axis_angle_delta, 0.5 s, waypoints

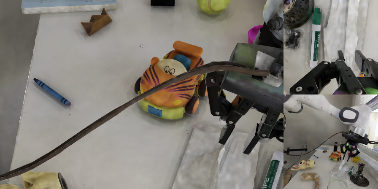R 551 -179 68, -18 15 -97, -76 60 23, 28. Camera 315 -473 470, 26 69 -68, 93 -36 0

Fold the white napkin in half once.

position: -0.2 0.0 0.9; rotation: 0.40 0.90 0.15 1.8; gripper: 5.0
